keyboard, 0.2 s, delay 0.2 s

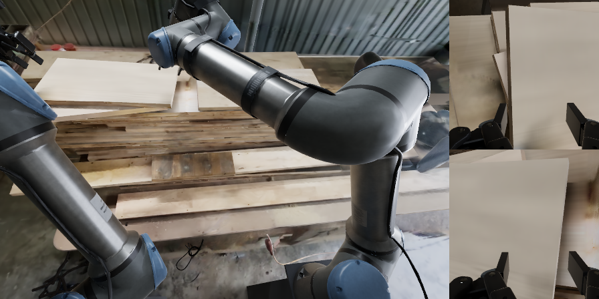R -152 478 659, -35 92 16, 93 34 10, 61. L -608 488 649, 34 92 17, 94 -34 -3, 62. Camera 849, 7 82 57, 100 -9 0

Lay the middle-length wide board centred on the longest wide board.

R> a2 f11 w3 L> d2 f12 w3 x1
